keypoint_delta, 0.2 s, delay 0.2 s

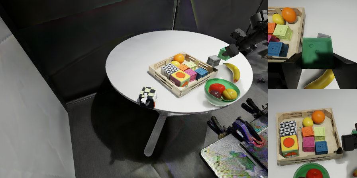R 504 439 701, -36 79 50, 82 2 57, 43. Camera 569, -5 70 71, 100 7 0

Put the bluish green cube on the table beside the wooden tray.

R499528500536502525465500476
